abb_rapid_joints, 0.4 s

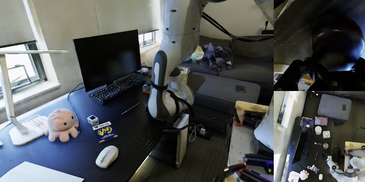R joints 23 43 -10 -139 49 206 13, 506 -58 14, 37 -34 -87, 68 73 0, 66. Camera 183 612 521, 49 -75 -45, -85 -52 -6
MoveAbsJ [23.2,43.2,-9.7,-138.5,48.7,205.9,13.0], vmax, fine, tool0;
g_MoveTo 66.0;

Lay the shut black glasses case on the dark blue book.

MoveAbsJ [28.6,37.7,-14.6,-141.3,52.3,201.9,10.1], vmax, fine, tool0;
g_MoveTo 55.4;
